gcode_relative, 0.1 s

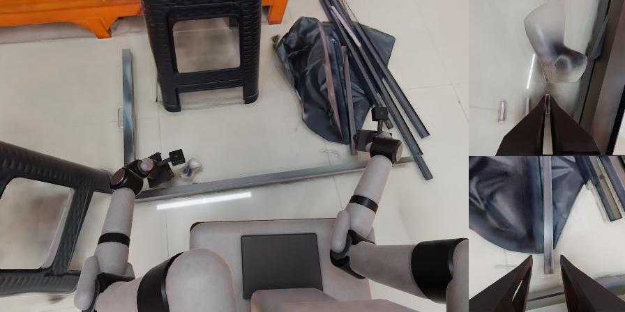R 463 -351 78, 49 -5 -87, -10 -99 0, 40. L 371 315 20, 1 -39 -92, -95 -30 11, 6. Camera 148 147 929, 30 -6 -95, -5 -100 5

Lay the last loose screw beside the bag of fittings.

T1 G91 G1 X0.0 Y0.0 Z0.0 A0.0 B0.0 C0.0 S39.8
T2 G91 G1 X0.8 Y-0.6 Z0.6 A0.2 B0.1 C-0.1 S20.2
